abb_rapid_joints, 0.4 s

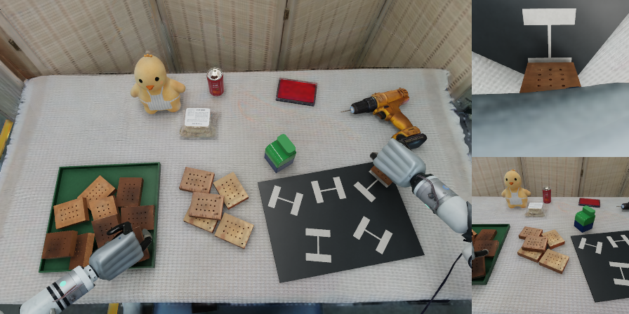R joints 41 -75 -3 -45 -101 46 -8, 519 -434 99, 17 -20 -97, 79 62 1, 65, tips -21 85 135, -30 139 150, -37 81 95, -41 87 70, -53 92 57. L joints -40 -79 24 -77 96 74 62, 356 269 69, 52 19 -84, 32 -95 -2, 82, tips 0 76 138, 12 148 148, 23 82 97, 37 84 82, 59 86 88. Camera 197 -27 902, 41 1 -91, -3 -100 -2
T_ROB_R: MoveAbsJ [41.1,-75.2,-3.1,-45.0,-101.0,46.2,-7.6], vmax, fine, tool0;
T_ROB_R: g_MoveTo 65.1;
T_ROB_R: Set_thumb [-21.2,85.3,134.9];
T_ROB_R: Set_index [-29.7,139.2,149.7];
T_ROB_R: Set_middle [-36.6,81.0,94.6];
T_ROB_R: Set_ring [-41.2,86.9,70.3];
T_ROB_R: Set_little [-53.4,91.5,57.4];
T_ROB_L: MoveAbsJ [-40.4,-79.1,23.6,-76.8,96.2,73.5,62.2], vmax, fine, tool0;
T_ROB_L: g_MoveTo 81.8;
T_ROB_L: Set_thumb [0.0,76.3,138.3];
T_ROB_L: Set_index [12.3,148.0,148.3];
T_ROB_L: Set_middle [22.7,81.8,96.9];
T_ROB_L: Set_ring [37.0,83.9,82.0];
T_ROB_L: Set_little [59.2,85.5,87.6];

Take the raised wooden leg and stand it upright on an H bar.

T_ROB_R: MoveAbsJ [40.6,-77.0,-3.0,-43.2,-100.9,46.7,-7.5], vmax, fine, tool0;
T_ROB_R: g_MoveTo 20.3;
T_ROB_R: Set_thumb [-21.3,85.0,135.1];
T_ROB_L: MoveAbsJ [-39.5,-82.7,23.3,-71.1,96.2,73.6,59.9], vmax, fine, tool0;
T_ROB_L: g_MoveTo 87.7;
T_ROB_L: Set_thumb [-0.1,77.1,137.9];
